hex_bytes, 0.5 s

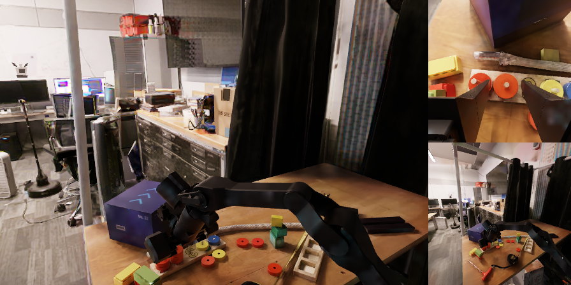R -108 455 608, -36 83 42, 76 0 65, 46. Camera 506, -1 27 96, 100 2 0

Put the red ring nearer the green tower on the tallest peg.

78A80369180080080074B
